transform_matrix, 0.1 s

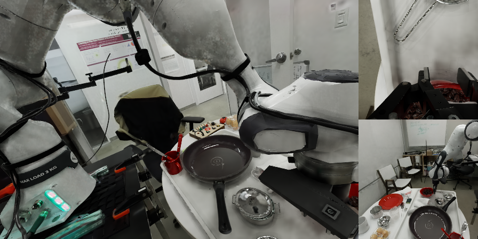R 533 -348 56, 4 2 -100, 3 100 2, 44. Camera 236 -466 472, 31 89 -35, 87 -41 -27
matrix: -0.999 0.028 0.037 0.533 0.029 0.999 0.018 -0.348 -0.036 0.019 -0.999 0.056; gripper: 0.044

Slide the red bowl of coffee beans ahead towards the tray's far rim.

matrix: -1.000 0.029 0.001 0.544 0.029 1.000 0.005 -0.350 -0.001 0.005 -1.000 0.055
